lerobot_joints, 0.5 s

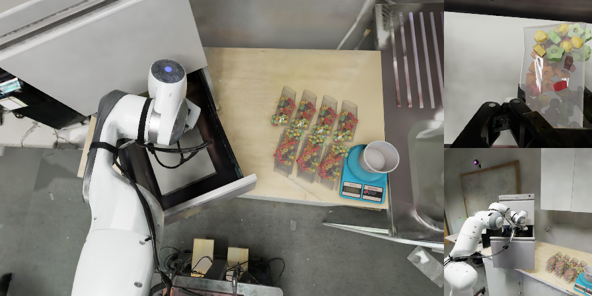R joints -4 32 4 -82 17 109 57, 688 74 195, -8 32 -94, 90 43 8, 61. Camera 438 -208 952, 24 12 -96, 3 -99 -11
{"j1.pos": -3.7, "j2.pos": 32.0, "j3.pos": 4.4, "j4.pos": -82.0, "j5.pos": 17.3, "j6.pos": 108.6, "j7.pos": 57.3, "grip.pos": 69}

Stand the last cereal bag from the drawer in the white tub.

{"j1.pos": -4.1, "j2.pos": 30.3, "j3.pos": 4.4, "j4.pos": -84.5, "j5.pos": 17.8, "j6.pos": 108.0, "j7.pos": 58.1, "grip.pos": 69}
